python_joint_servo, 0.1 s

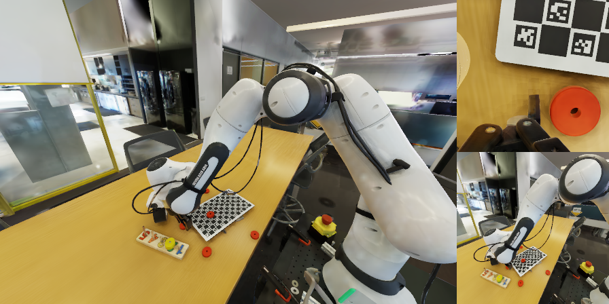R joints 11 41 12 -106 -30 139 -48, 572 211 15, 1 -20 -98, -100 -4 0, 54. Camera 108 450 609, 60 -67 -43, -74 -68 3
arm.servo_j([0.192, 0.712, 0.214, -1.856, -0.530, 2.426, -0.833])
arm.gripper.move(0.054)

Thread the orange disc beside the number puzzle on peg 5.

arm.servo_j([0.192, 0.712, 0.214, -1.856, -0.530, 2.426, -0.832])
arm.gripper.move(0.014)
